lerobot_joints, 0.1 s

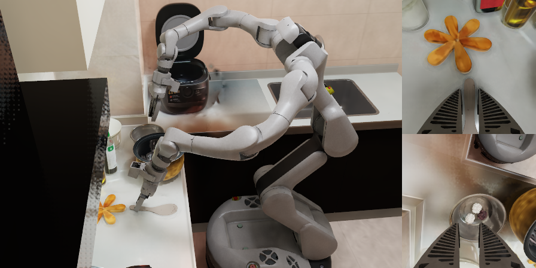R joints 46 -60 -106 -90 -58 57 26, 580 -265 142, 28 13 -95, -26 96 6, 42. L joints -3 41 59 -73 -85 61 24, 654 229 19, 39 -9 -91, -24 -97 -1, 34. Camera 533 1569 1281, -9 -82 -56, -99 11 0
{"right_j1.pos": 46.0, "right_j2.pos": -60.0, "right_j3.pos": -106.1, "right_j4.pos": -90.4, "right_j5.pos": -58.2, "right_j6.pos": 57.4, "right_j7.pos": 26.4, "right_grip.pos": 35, "left_j1.pos": -3.3, "left_j2.pos": 41.4, "left_j3.pos": 58.9, "left_j4.pos": -73.5, "left_j5.pos": -84.7, "left_j6.pos": 60.9, "left_j7.pos": 24.0, "left_grip.pos": 28}

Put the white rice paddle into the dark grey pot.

{"right_j1.pos": 46.0, "right_j2.pos": -60.0, "right_j3.pos": -106.1, "right_j4.pos": -90.4, "right_j5.pos": -58.2, "right_j6.pos": 57.4, "right_j7.pos": 26.4, "right_grip.pos": 36, "left_j1.pos": -3.5, "left_j2.pos": 41.4, "left_j3.pos": 59.3, "left_j4.pos": -73.0, "left_j5.pos": -84.5, "left_j6.pos": 60.5, "left_j7.pos": 23.4, "left_grip.pos": 29}
